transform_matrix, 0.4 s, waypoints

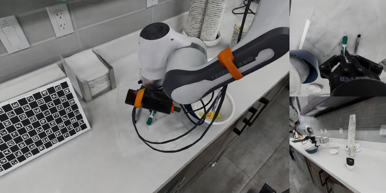R 591 294 27, 6 -10 -99, 82 57 -1, 16. Camera 262 607 590, 52 -43 -74, -62 -79 2
matrix: -0.571 0.819 0.061 0.591 0.812 0.574 -0.105 0.294 -0.121 -0.010 -0.993 0.027; gripper: 0.016

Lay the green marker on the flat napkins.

matrix: -0.572 0.818 0.061 0.590 0.811 0.575 -0.103 0.294 -0.119 -0.010 -0.993 0.029; gripper: 0.034
